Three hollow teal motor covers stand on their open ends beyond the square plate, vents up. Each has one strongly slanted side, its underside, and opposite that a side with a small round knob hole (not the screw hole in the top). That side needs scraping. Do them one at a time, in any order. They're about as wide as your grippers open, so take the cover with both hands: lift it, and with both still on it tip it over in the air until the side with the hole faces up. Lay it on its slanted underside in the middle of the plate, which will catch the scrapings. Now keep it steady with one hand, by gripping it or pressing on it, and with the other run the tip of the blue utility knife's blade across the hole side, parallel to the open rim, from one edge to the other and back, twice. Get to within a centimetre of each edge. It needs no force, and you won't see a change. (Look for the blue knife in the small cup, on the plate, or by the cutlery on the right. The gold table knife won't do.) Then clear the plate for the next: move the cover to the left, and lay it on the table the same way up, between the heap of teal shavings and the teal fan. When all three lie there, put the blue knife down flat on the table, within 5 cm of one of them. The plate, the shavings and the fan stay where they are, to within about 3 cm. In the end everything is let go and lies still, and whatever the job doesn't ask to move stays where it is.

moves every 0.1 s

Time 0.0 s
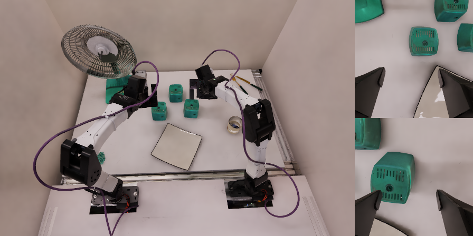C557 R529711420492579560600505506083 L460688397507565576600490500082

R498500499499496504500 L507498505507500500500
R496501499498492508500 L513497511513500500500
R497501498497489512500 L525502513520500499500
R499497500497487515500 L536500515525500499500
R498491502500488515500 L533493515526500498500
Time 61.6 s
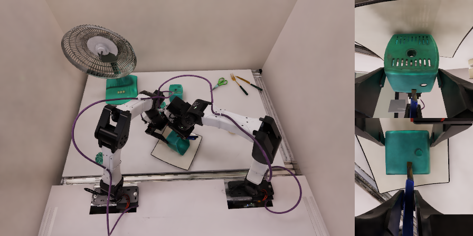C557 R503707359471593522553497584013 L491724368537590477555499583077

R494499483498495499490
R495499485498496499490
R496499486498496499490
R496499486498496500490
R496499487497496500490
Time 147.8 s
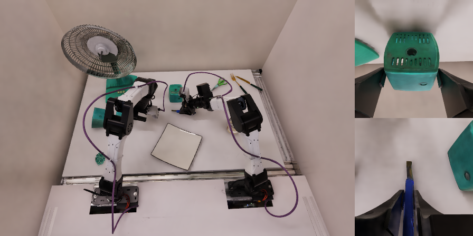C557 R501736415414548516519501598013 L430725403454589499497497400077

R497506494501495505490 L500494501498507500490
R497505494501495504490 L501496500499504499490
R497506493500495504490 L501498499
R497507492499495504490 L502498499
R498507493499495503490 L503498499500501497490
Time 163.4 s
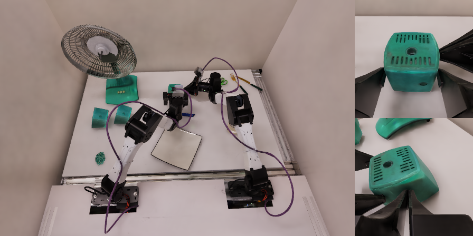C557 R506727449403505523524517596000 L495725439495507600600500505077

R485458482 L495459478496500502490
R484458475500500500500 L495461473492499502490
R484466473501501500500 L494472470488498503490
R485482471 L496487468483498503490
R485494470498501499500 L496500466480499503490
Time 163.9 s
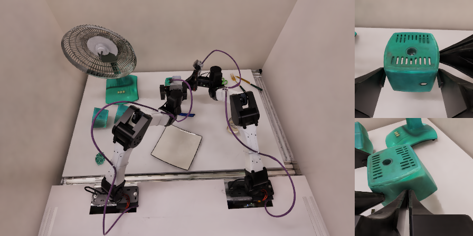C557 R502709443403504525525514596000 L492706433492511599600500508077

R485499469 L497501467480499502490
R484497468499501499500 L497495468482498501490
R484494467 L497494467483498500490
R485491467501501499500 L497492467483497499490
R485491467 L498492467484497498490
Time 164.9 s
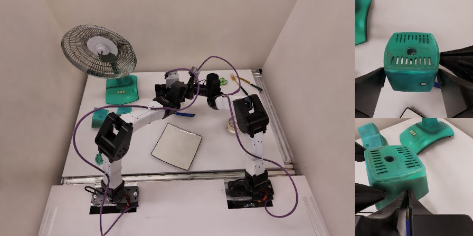C557 R497704423405508529530517594000 L487697415484544589599503516077

R487497462503499500500 L500499460481496496490
R487498462503498500500 L500500460481496495490
R488499461503498500500 L500503459480496495490
R488499460503497499500 L500505457479495495490
R488500457503497499500 L500510456477494495490
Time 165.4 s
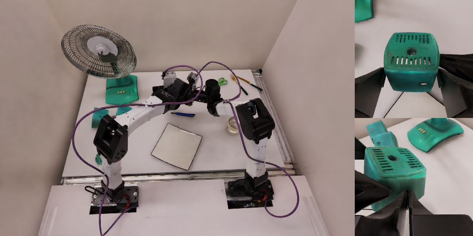C557 R495702411405509530531517594000 L485695404480560578597503523077

R489499457504497500500 L501514455476493496490
R490501455503496500500 L502516453475492495490
R491504454503496499500 L503518452473491494490
R492507452503495499500 L503520452471489493490
R493508450503494499500 L502521452470487492490
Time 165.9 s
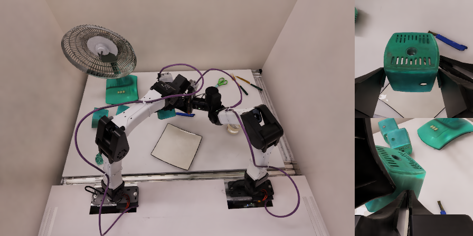C557 R494700398405510529530515594000 L484693392479577560595502531077

R494509450503493499500 L502522454469486490490
R495509451503493499500 L502522457469484489490
R496509453503492499500 L505522460470483488490
R497509454503490500500 L508522463470483487490
R499511456503489500500 L509526465470483487490
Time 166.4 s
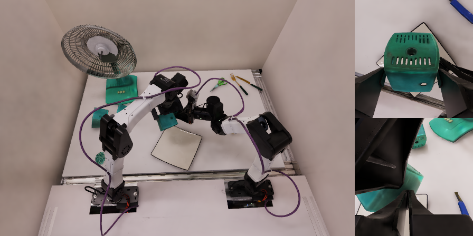C557 R495702384404513526527514595000 L485696380483593532589500545077

R500511456503488500500 L508530465470483487490
R502512460504487500500 L511531470471483486490
R503512462504486501500 L512531474473482485490
R505515467503486501500 L513532477473482484490
R508517470503486501500 L515532480474482483490
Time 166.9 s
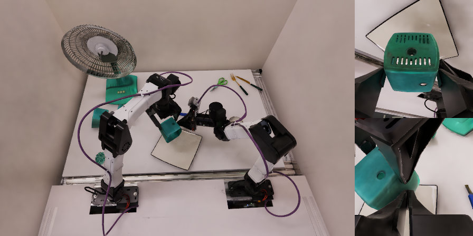C557 R498706376403514521522512597000 L486702372498600506580498560077

R509521474501486500500 L515531484476482482490
R509525477500486499500 L515528487478483482490
R505524478500487499500 L512523489482487487490
R505526479500487499500 L510521490482487487490
R506530480498488498500 L509521490482487486490
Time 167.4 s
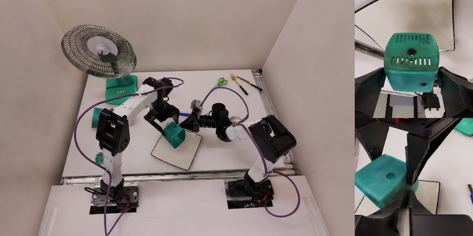C557 R500708375402513514515508599000 L489708370516598490569496572077

R505529480497489498500 L508520490483488488490
R505529483497489498500 L507519490484489490490
R506527485497490498500 L506515491486491492490
R507528486496490498500 L506516491487492493490
R506528487496491498500 L504517490487492493490
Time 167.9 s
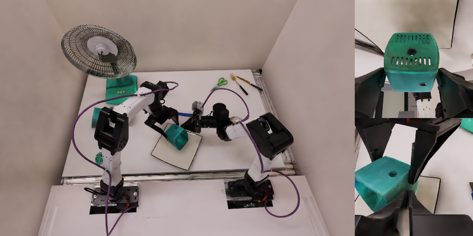C557 R502711375401513509510507599000 L491713370527595484563495578077

R506527488496492498500 L503517489487492494490
R506526489496492498500 L502517489486492494490
R505523490497492498500 L501514489487493496490
R503520489497493499500 L500511490488494497490
R501518488496493499500 L499509489489495499490
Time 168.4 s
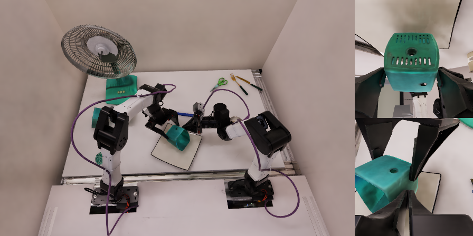C557 R504714375401514507508506599000 L492715370533593483559494580077

R500517488496494499500 L499509488489496499490
R500516488496494499500 L499508488489496500490
R500516489496494499500 L498508488489496500490
R500514490496495499500 L499507490490497500490
R501510491497496499500 L499505492492498500490
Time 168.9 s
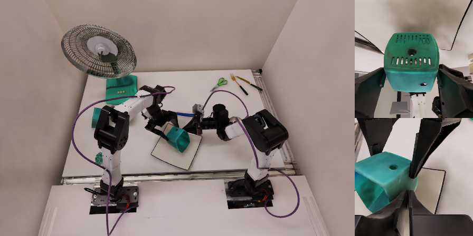C557 R504718374401515503504509600000 L491717368534591478557499582077

R501504494 L500502494495499500490
R501502495 L500500496
R501502496 L500500498
R501502497 L499501499
R501502498
R501502498
R501502498
R501502498
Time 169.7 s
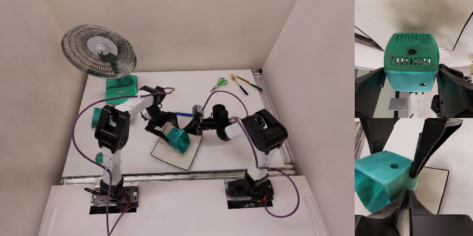C557 R504718372401515501502509600000 L491717367535590475556501583077

hold
hold
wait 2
R500505501 L500505501
R500511501 L500509501
R500514501 L500512501
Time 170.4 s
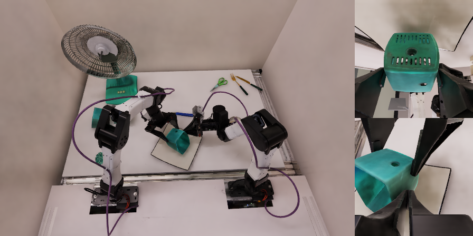C557 R504720372401515500502511599000 L491718367535590474556502583077

R499517502 L500514502501501499490
R499513503 L500512502
R498509504 L500510503
R503501515504503501500 L501505503
R507496526505505501500 L501503503
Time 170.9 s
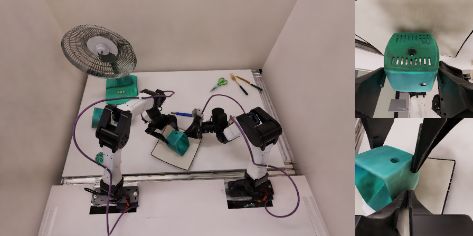C557 R505725371401516500502513599000 L491722366535590474556502583077

R505493540506506500514 L500501503
R501492552506507499511
R496491556507507498510 L498501498
R495493557507506497522 L498500497
R496497558506506496521 L498500496
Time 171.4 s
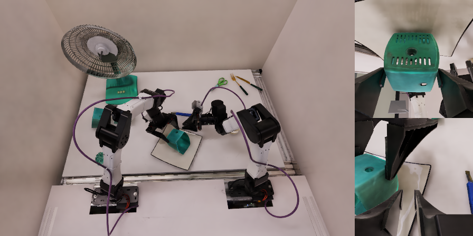C557 R504722384402517504506509599024 L492722368536590477556499583077

R497498558505506496516 L498500497
R497501560505507496508 L498500497
R497503557505507495507 L498500497
R497503554505507495506 L499500497
R498502545505506495500 L499500497
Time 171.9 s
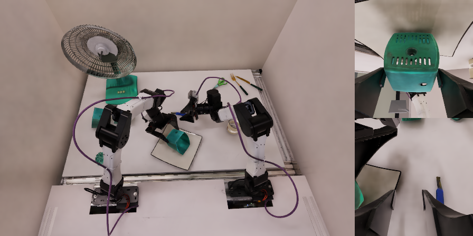C557 R501723400402521507508507599039 L491722368536590476556500583077

R500506538505506495500 L500500498
R501510534505506495500
R501512532505506495500
R501511531505506495500
R501507529505506496500
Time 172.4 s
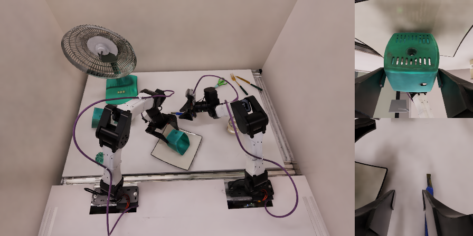C557 R500728405404525507509507599040 L491722367535590475556500583077

R501503529506506497500
R501503528506505497500
R501503528506505497500
R501503528507505497500
R501501525506505498500
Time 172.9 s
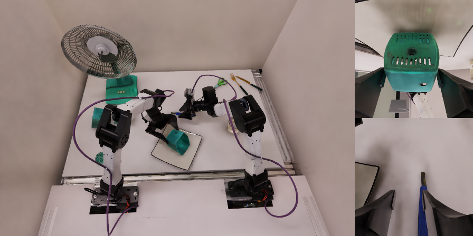C557 R500731408404528508510506599040 L491722367535590475556500583077

R502499523506505498500
R502497522506505499500
R502495522507505499500
R501495522507505499500
R501495522507505499500
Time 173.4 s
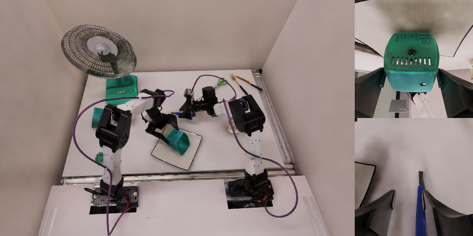C557 R500731410405529509511505599040 L491722367535590475556500583077

R501495519506504499500
R502497514504503500500
R502499507
R501500503
hold
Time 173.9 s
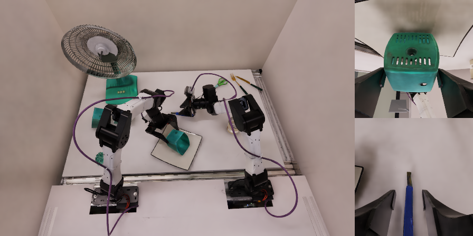C557 R501731414405529513514501599040 L491722367535590475556500583077

R498498499
R498498499
R499498499
R499499498
R499499498
R499500498
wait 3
R500503498 L500501500
R500507497
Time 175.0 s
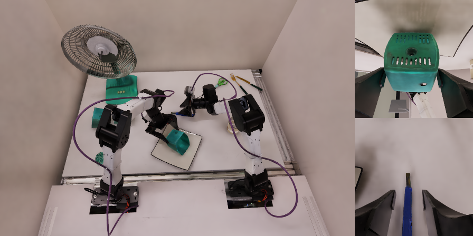C557 R500730414405528514515500599040 L491722367535590475556500583077

R501512497
R501517496
R502519495
R501516494
R501514494
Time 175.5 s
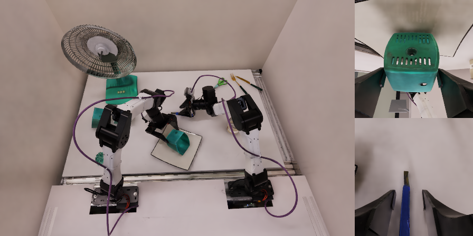C557 R500733415405528514515499599040 L491722368536590476556500583077

R501514494
R502517493
R502519493497500499500
R503517493497500499500
R503513492497500499500
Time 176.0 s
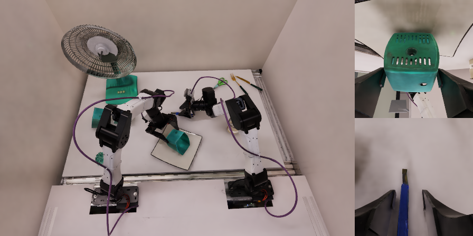C557 R500736415405527514515499599040 L491723368536590476556500583077

R503511493
R502510492
R503510492497500499500
R503510492497500499500
R503509493497500499500
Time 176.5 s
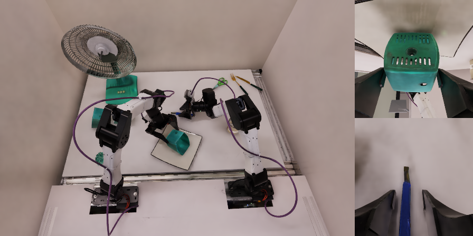C557 R501737414405528514515499599040 L491723367536590476556500583077

R501505496
R500502498
hold
hold
R500501500499500500460
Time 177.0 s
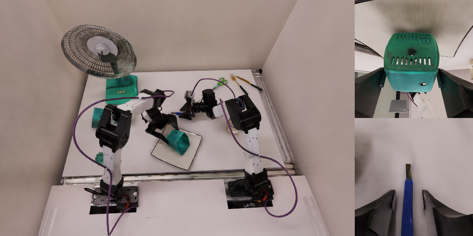C557 R501738414405528514515500599033 L491723367536590476556500583077

R500500500500500500460
R500500500500500500473
R500500500500500500488
R500500500500500500488
R500501500500500500488
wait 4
R502490498498500499490 L500501500
R504480496496501498490 L500502500
R508467492494504493490
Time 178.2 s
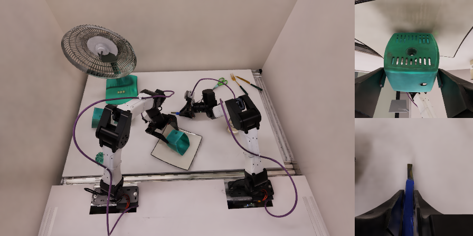C557 R501738413405529513515502599013 L491723367535590475556501583077

R511454488491507488490
R512449490493508487490
R512440491496509486490
R510441488497509485490
R508445486497509485490
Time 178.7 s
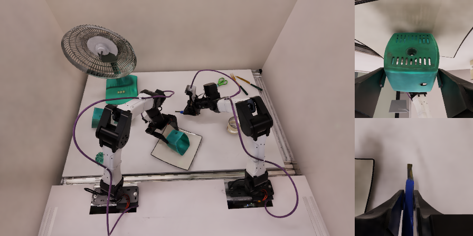C557 R507727408413546518526512596013 L491723367536590476556500583077

R506440485498509485490
R507436483499509485490
R508436482499510485490
R508437477499511485490
R508441472498511485490
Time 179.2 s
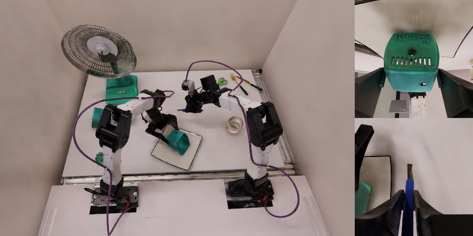C557 R509712401425563522537511592013 L491723367536590476556500583077

R509445469497512486490
R508448465497512486490
R508450462498513486490
R507452462498512486490
R505456458499512486490
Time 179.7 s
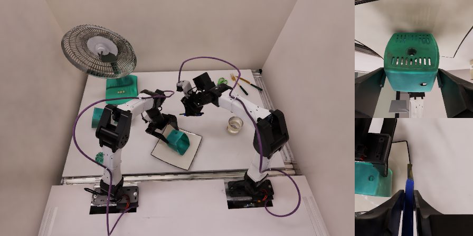C557 R509701387441577524547509588013 L491723367536590476556500583077

R505461457499513486490
R506466457499513487490
R503473456499512487490
R501478460500511488490
R501481466502510489490
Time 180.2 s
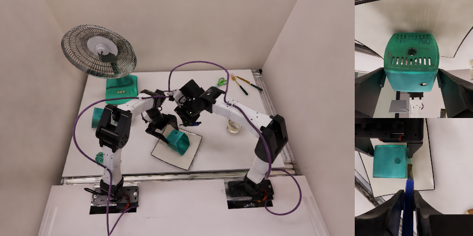C557 R507699370458588522555505583013 L491723367536590476556500583077

R501488479503508492490
R501493493504507495490
R501497502504506497490
R500499504504505498490
R499502503503503499490
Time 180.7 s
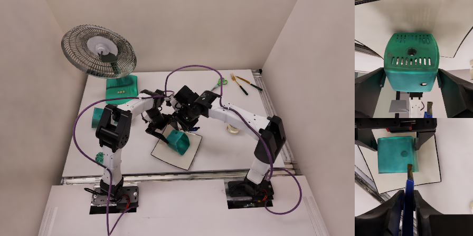C557 R506700366465591523559502580013 L491723367536590476556500583077

R498503502503502499490
R499504502503501500490
R499505502503501500490
R499505502503501500490
R498504502504501500490
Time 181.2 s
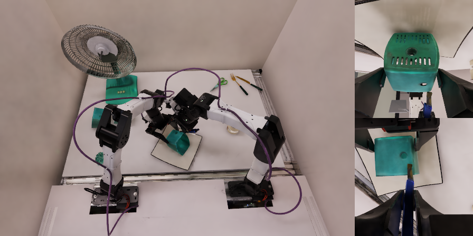C557 R506704366466591523560502580013 L491723367536590476556500583077

R498500503504501500490
R498498502504501500490
R498496502504501500490
R499495502503501500490
R500495501503501500490
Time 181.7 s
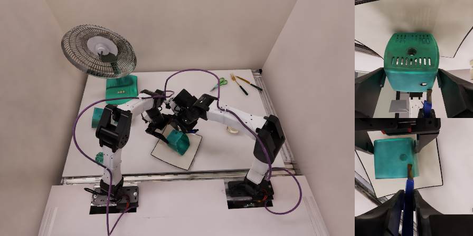C557 R506705366466591524560502580013 L491723367536590476556500583077

R500496501503501500490
R500496501
R500496501
R500496501
R501496501
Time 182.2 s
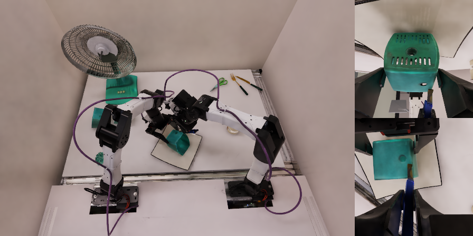C557 R506705366467591526560500580013 L491723367536590476556500583077

R501496500
R500496500
R500496500
R500496500
R500496500
R500496500
R500496500
R500498500
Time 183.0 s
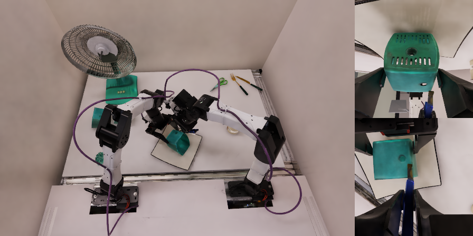C557 R506704366466590526560499580013 L491723367536590476556500583077

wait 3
R504502497498500498490
R507503494497500496490
R509504493497500496490
R510504492496500495490
R504503489497498496490
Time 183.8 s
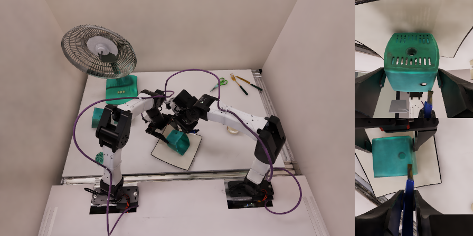C557 R507705365468591525560499580013 L491723367536590476556500583077

R499503484497496497490
R493502479498494497490
R489502476498492498490
R489502474498492498490
R490502475498492498490
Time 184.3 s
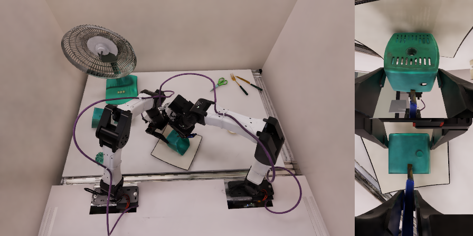C557 R503705359466592522553499584013 L491723367536590476556500583077

R493502476498493497490
R495502476498493497490
R498503481498495497490
R500503486498496497490
R502502492498498497490
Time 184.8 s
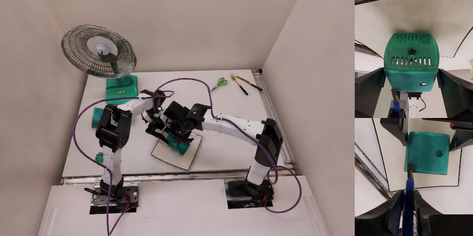C557 R499705352465592519547499588013 L491723367536590476556500583077

R503502495498499497490
R504502495498499497490
R505502495498499497490
R507502501499501498490
R509502508499503498490
R513501515499506498490
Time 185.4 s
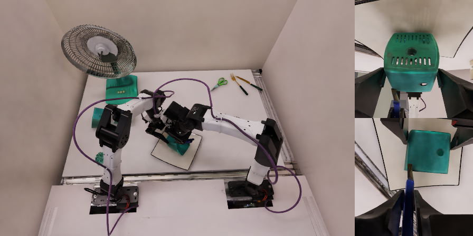C557 R500705352466592519547499588013 L491723367536590476556500583077

R516501520499508498490
R519501524499509498490
R519502522499509498490
R516502517499507498490
R515502513499506498490
